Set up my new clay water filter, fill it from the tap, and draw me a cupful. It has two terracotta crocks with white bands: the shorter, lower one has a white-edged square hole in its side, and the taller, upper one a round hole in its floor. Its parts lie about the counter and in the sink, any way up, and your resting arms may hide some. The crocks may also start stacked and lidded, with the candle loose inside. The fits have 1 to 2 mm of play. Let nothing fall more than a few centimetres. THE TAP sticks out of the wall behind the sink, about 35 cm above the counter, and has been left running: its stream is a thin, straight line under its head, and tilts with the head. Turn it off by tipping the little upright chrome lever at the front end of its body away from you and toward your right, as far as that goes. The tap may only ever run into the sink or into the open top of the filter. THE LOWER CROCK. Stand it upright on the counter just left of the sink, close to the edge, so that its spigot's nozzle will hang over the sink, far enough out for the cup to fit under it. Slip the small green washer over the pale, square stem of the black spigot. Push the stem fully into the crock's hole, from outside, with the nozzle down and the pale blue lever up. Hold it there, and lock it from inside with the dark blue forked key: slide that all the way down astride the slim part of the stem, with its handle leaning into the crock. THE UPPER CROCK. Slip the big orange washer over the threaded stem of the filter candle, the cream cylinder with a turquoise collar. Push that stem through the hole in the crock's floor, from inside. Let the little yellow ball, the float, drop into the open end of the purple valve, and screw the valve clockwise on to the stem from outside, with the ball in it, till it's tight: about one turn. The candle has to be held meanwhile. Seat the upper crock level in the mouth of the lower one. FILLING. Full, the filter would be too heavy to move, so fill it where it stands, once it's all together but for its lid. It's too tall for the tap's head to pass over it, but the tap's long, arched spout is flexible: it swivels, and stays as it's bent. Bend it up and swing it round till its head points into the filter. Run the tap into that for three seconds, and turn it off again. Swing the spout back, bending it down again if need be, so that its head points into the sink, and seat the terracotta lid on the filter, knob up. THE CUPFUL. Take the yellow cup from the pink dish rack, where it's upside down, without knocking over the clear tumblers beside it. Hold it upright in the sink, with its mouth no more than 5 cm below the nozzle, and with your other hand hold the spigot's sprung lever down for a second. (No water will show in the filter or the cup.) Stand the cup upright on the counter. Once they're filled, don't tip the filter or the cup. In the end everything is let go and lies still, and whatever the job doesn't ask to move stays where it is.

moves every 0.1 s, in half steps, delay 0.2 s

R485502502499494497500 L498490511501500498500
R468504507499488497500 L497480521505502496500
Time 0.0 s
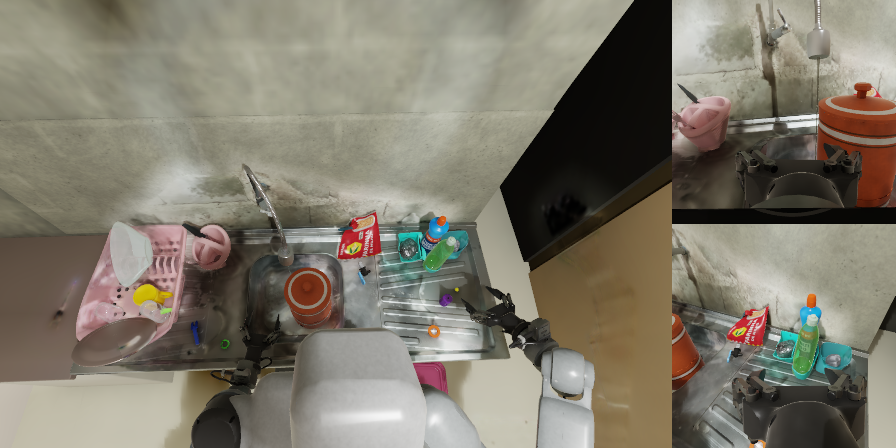C562 R608745323468559574591498541090e610711180 L445780319513526596599500486089e427732163

R427508513497470493495e540444526 L493450547511504493486e457532530
R396512515496458488495e558428546 L488432567513506489486e447548545
R372520515492448486492 L485412584519506488477
R361518518493444484495 L483404590520506486485
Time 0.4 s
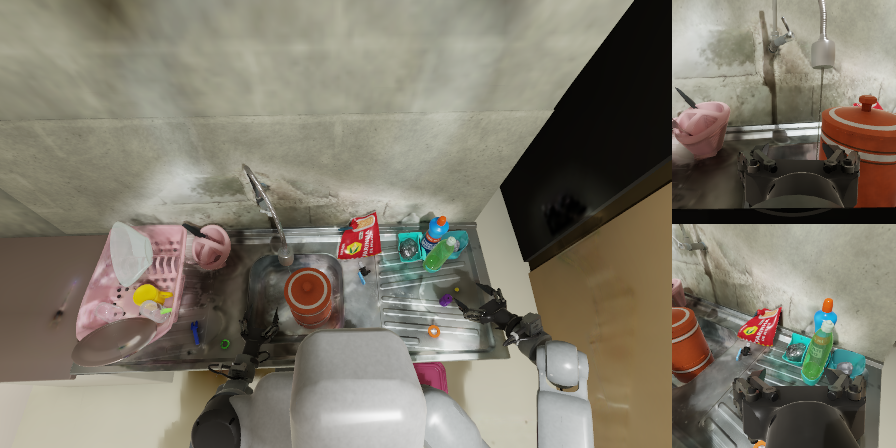C562 R599745325460560569585494553087e615707184 L444775326516522596599496485082e423736167

R358516520493442484493 L482402592520508486478
R354514518495440485495e581466641 L481402591520508486485
R355514516495440485492e572470660 L482402589519506488477
R356518512494440483495 L484402589517506487484
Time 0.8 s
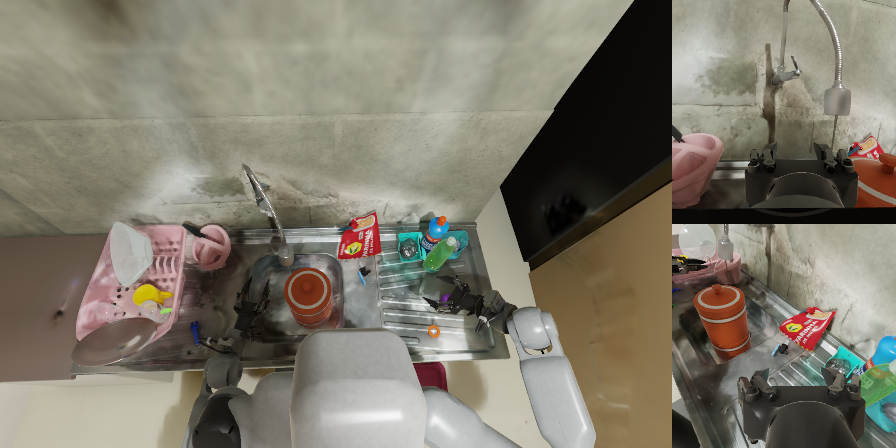C562 R574749328445568548558490581079e629699203 L441756343522507597597487479056e415751181

R355514513496440484493 L499400588518508485480
R353512512498440485495 L511402588518508485487
R353512512498440485492 L523412579515510486492
R352512510496440484495 L524418573513508489500
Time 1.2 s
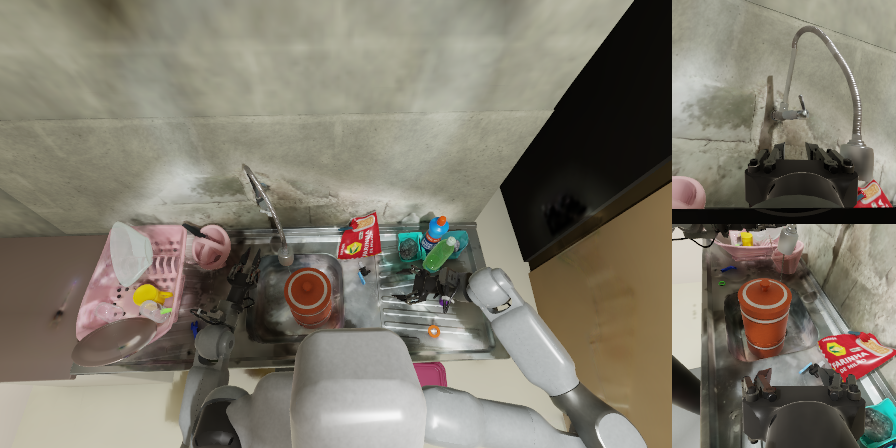C562 R547752331440576522521488597071e639696237 L440737361527493596594480472031e410764202

R350510509496440484493 L518444552510506492500
R349508508498440485495 L513462533506504494500
R352510507498442485495 L505486515
R353510505499442483500e356448682 L501494505
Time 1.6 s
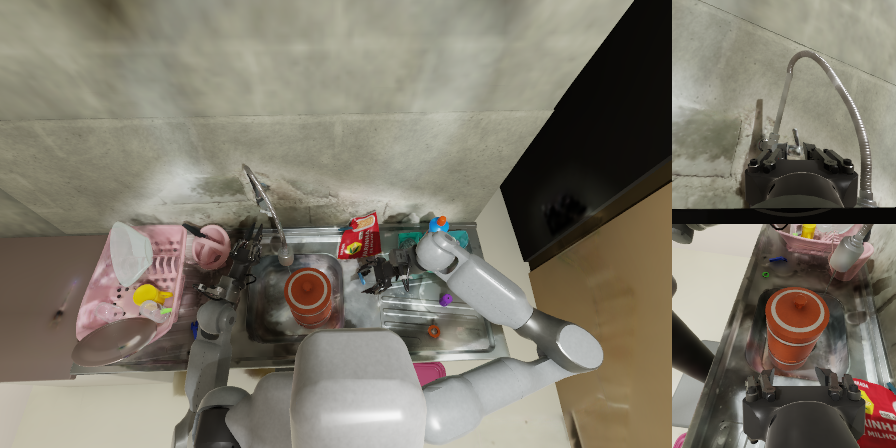C562 R521755333445584497480491598063e632696280 L444723373531483594591476465027e409771221

R361508503500446484500e346434653
R374508504501452482500
R408506501501466487500
R437506500501478491500e411454544
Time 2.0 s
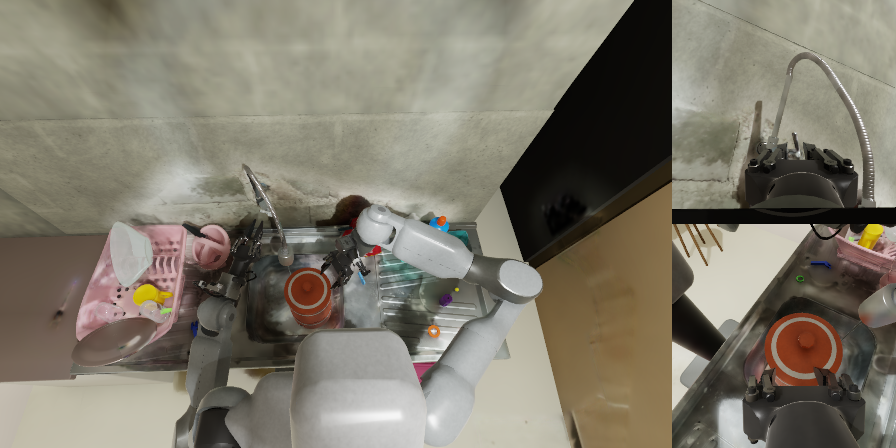C562 R494757335460589477445497583059e607688312 L444721375531483593590475465027e409771224

R471502501500490496500e458462517
R492500505
hold
hold
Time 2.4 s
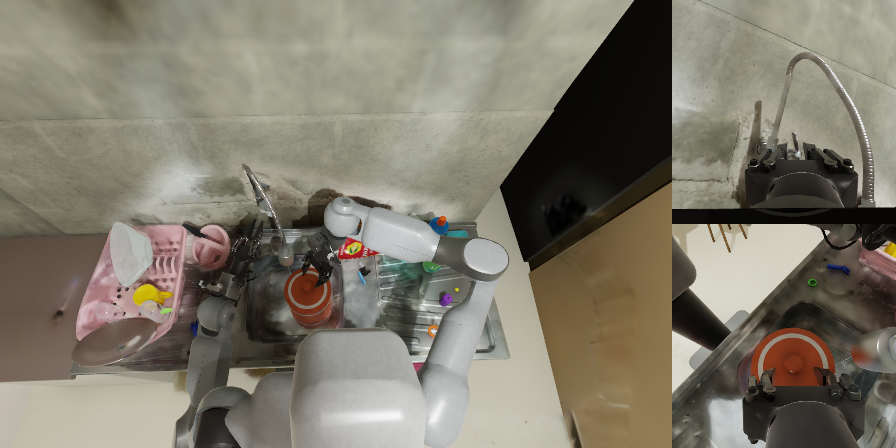C562 R484757335468591472434500575059e591682322 L444721375531483593590475465027e409771224

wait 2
R495506497499500502500 L503498507
R491514492498500503500 L507498511
R488528486 L512494526
R485538482e493494503 L517492538
